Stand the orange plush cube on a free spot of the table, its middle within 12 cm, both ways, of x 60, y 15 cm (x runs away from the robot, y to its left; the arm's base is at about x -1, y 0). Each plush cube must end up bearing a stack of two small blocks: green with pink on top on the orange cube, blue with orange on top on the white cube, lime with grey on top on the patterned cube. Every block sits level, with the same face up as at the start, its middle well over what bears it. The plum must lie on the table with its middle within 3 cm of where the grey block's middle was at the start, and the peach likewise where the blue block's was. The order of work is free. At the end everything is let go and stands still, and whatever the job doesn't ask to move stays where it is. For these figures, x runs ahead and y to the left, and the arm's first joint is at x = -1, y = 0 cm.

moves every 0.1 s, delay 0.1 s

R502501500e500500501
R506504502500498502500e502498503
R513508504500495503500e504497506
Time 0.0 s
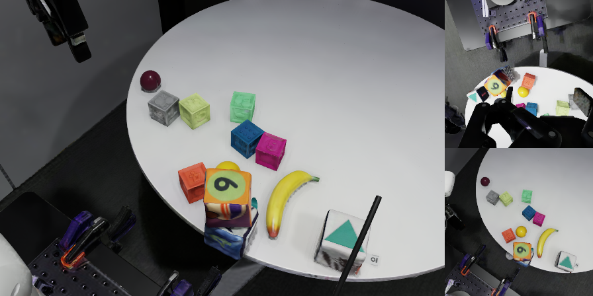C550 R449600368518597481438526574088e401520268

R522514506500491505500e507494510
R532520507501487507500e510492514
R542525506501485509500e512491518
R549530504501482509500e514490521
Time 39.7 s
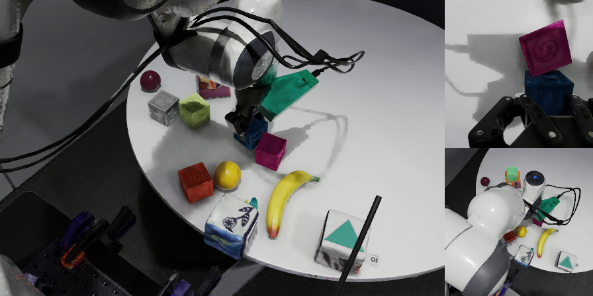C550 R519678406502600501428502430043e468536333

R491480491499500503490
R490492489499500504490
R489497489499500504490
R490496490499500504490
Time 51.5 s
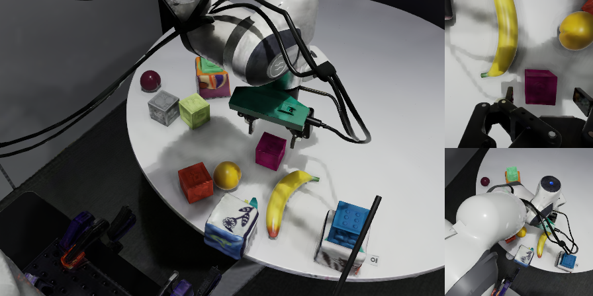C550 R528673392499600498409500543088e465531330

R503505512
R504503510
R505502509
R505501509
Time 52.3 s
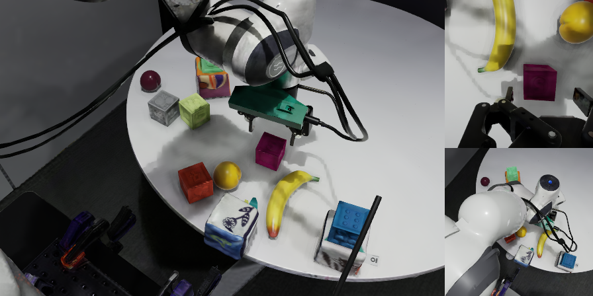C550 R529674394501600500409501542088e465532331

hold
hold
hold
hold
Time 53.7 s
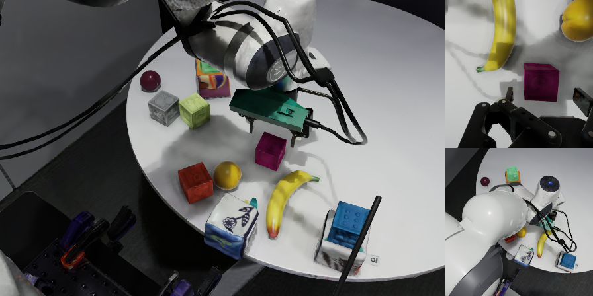C550 R529678394501600500409500543088e467535333

R500538500
R501524502
R503509503
R503501504
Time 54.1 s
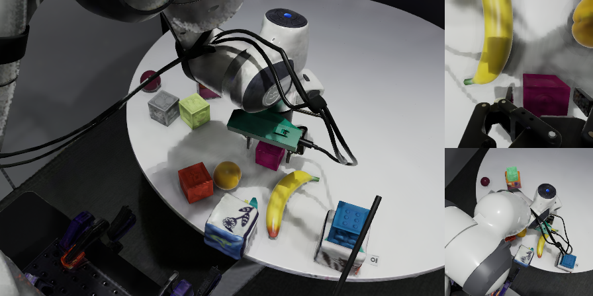C550 R528688394500600500409500543088e471539336

R503498503501501500488
R501499501501501500488
R499501500500501501490
R499501499
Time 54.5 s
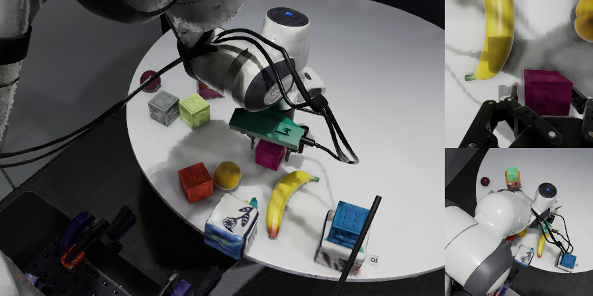C550 R529688395501600500409501543076e471540336

R499501499
R499501499
R498501499
R498501500
R498501500
R498500500
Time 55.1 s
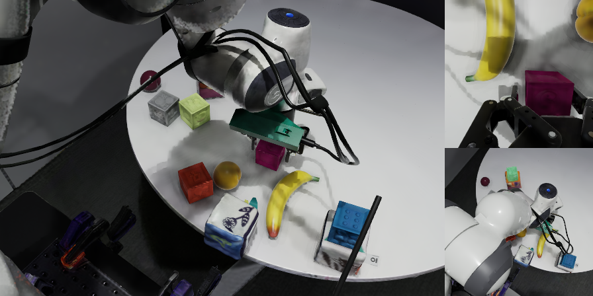C550 R529688394501600500410500543076e471540336

R498500500500500500460
R499500500500500500460
R499500500500500500460
R499500500500500500460
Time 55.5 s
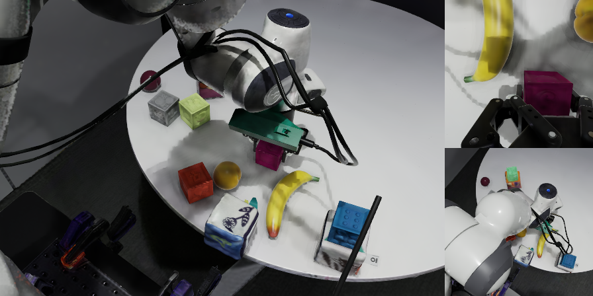C550 R529688395500600501410500543055e471540336

R499488499500500500460
R498476498500499500460
R499459499500499500460
R499443499500499500460
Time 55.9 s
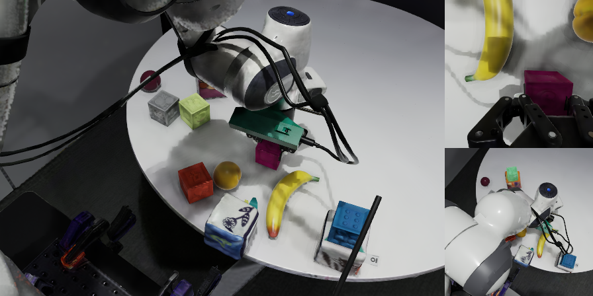C550 R529685395500600500410500543046e470538335

R499451498500499500460
R497464497
R496482495
R495494494
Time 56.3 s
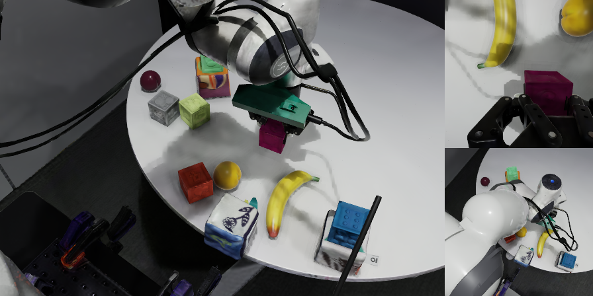C550 R530673396500600501410500543046e466533332

R495498493
R495498494
R497496496
R498495497
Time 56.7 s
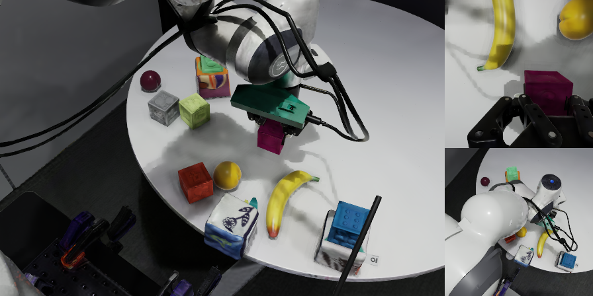C550 R529674395499600500410499543046e466532331

R500495499
R500496499
hold
hold
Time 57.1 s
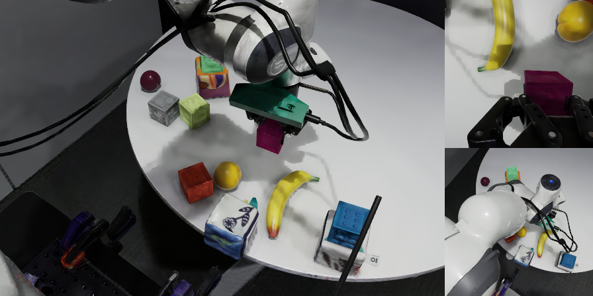C550 R528672394500600500410500543046e465531330

R501502501
R502502501
R502502501
R502502501
R502502501
R502502501
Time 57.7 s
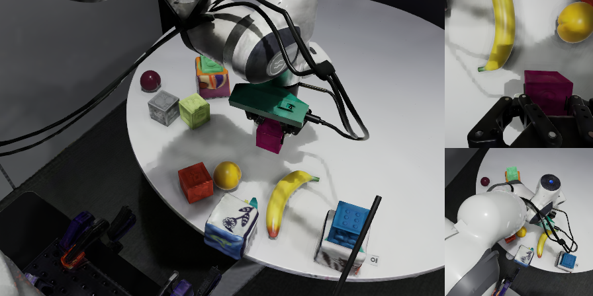C550 R528672394500600500409500543046e465531330

R501502501
R501502501
R497489507500497500490
R493476514500494500490
R483463529500490500490
R474452542499487500490
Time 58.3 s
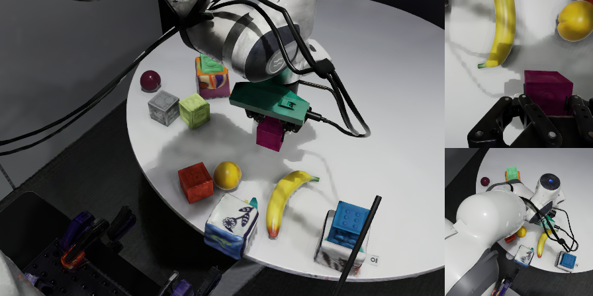C550 R528670397501600502408500539046e463530330

R470453545499487501490
R471459543498488500490
R475467537497488500490
R479473534497489500490
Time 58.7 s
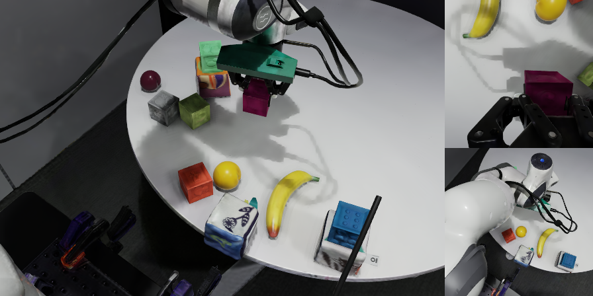C550 R519658412500600504404499527046e459528330

R481476534496489500490
R481477535496489499490
R481479537496489499490
R481482539496489498490
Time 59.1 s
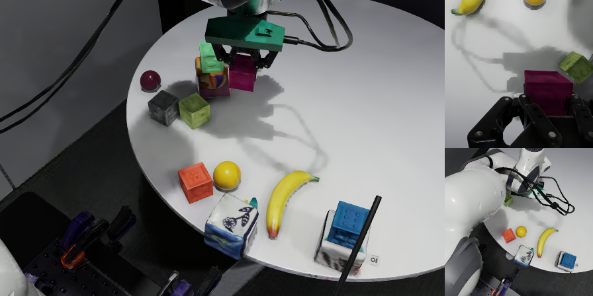C550 R511651423499600504401498517046e456528332

R482485540496489498490
R482489541496489498490
R483491542496489499490
R483492543496489499490
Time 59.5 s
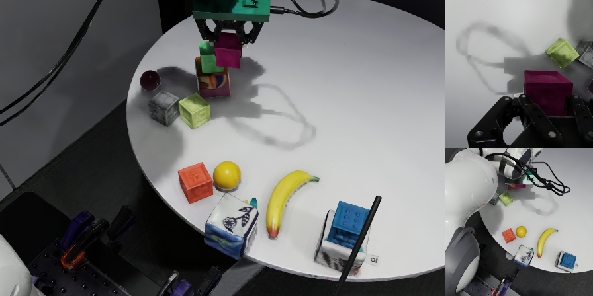C550 R504646435499600504400499506046e455530336

R484498543496489498490
R486503540496490498490
R489507535496491498490
R492508530497493498490
